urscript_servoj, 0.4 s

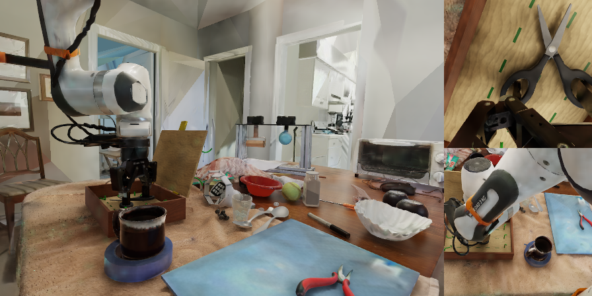R joints 1 14 21 -146 -20 158 108, 407 191 34, 0 -2 -100, 92 39 0, 61. Camera 166 -401 233, 68 73 -9, 74 -68 3
servoj([0.0262, 0.2407, 0.3660, -2.5495, -0.3487, 2.7573, 1.8771])
rq_move(71)

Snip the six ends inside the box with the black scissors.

servoj([-0.0462, 0.2309, 0.4240, -2.5428, -0.3439, 2.7254, 1.4741])
rq_move(70)
